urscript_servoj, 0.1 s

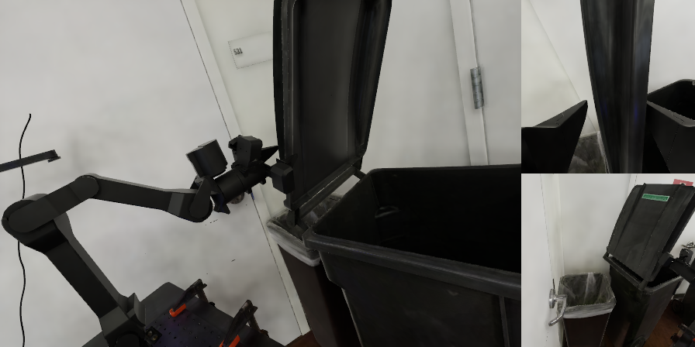R joints -23 83 47 41 -8 22, 432 -156 309, 96 -26 9, -21 -91 -36, 62. Camera -37 -538 428, 68 70 -24, 62 -72 -32
servoj([-0.3957, 1.4464, 0.8135, 0.7200, -0.1343, 0.3842])
rq_move(72)

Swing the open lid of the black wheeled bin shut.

servoj([-0.4305, 1.4523, 0.8059, 0.7263, -0.1545, 0.4504])
rq_move(73)
